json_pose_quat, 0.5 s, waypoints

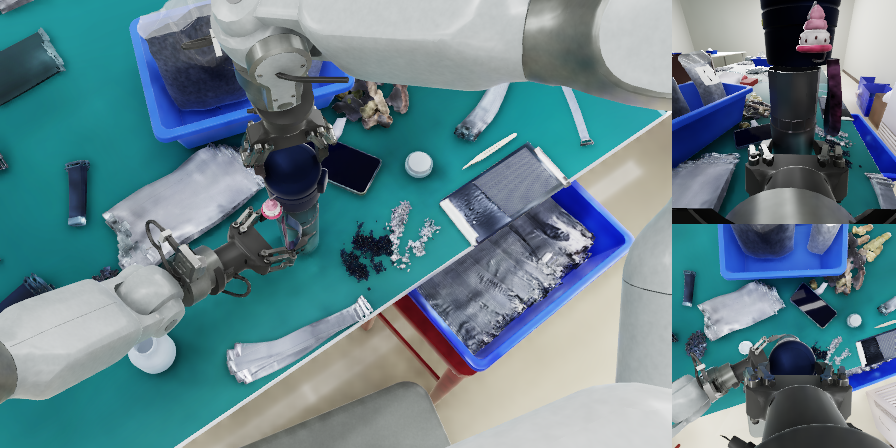R 517 -89 284, 1 0 -100, -8 -100 0, 75. L 523 -89 90, 32 -87 -38, -94 -34 0, 68. Camera 118 4 1064, 36 -14 -92, -37 -93 0
{"right": {"position": [0.517, -0.089, 0.284], "rotation": [0.002, 0.999, -0.040, 0.005], "gripper": 0.075}, "left": {"position": [0.523, -0.089, 0.090], "rotation": [0.320, 0.680, -0.475, 0.458], "gripper": 0.068}}

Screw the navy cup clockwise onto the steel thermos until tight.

{"right": {"position": [0.523, -0.090, 0.228], "rotation": [0.002, 0.999, -0.039, 0.001], "gripper": 0.034}, "left": {"rotation": [0.320, 0.680, -0.476, 0.456], "gripper": 0.027}}
